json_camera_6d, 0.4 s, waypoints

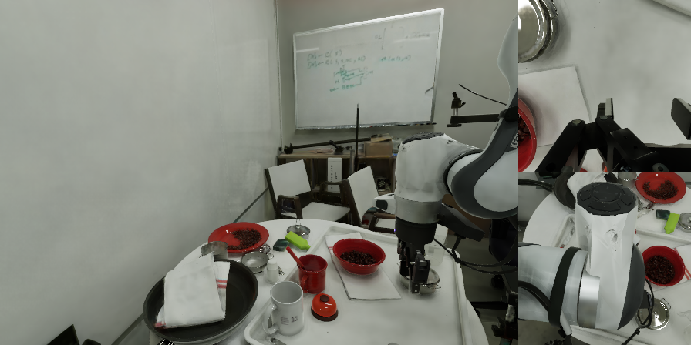R 351 255 588, 6 97 25, -24 25 -94, 57. Camera 546, -6 -97 -25
{"arm": {"position": [0.351, 0.255, 0.588], "rotation": [0.970, 0.002, -0.244, -0.236, 0.253, -0.938], "gripper": 0.057}}

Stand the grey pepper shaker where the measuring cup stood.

{"arm": {"position": [0.275, 0.278, 0.491], "rotation": [0.886, 0.060, -0.460, -0.460, 0.254, -0.851], "gripper": 0.063}}
